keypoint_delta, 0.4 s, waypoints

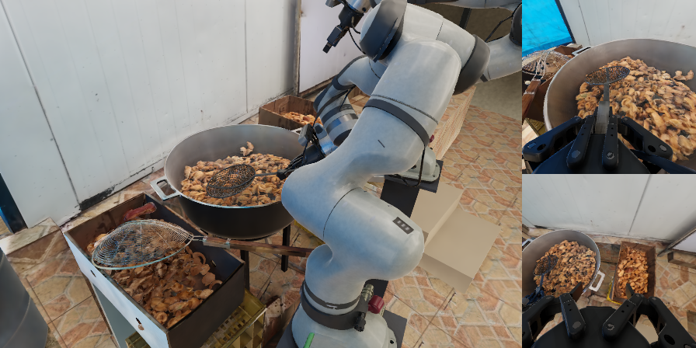R 261 329 1339, -42 88 25, 48 -2 88, 88. L 78 659 963, -77 63 12, 23 9 97, 23. Camera 1424, 0 56 83, 100 0 0

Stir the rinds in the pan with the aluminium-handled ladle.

L515505486497501476507505520
